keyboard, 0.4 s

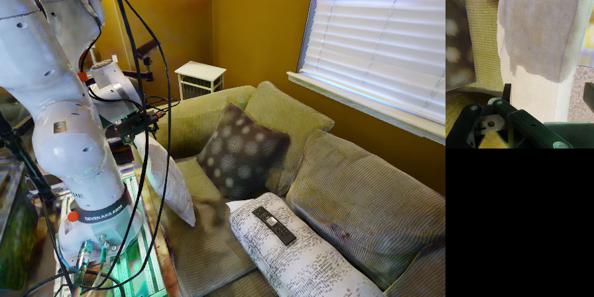R -314 510 732, 11 97 22, -84 21 -50, 80. Camera 919, 0 59 81, 100 0 0

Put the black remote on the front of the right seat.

> z8
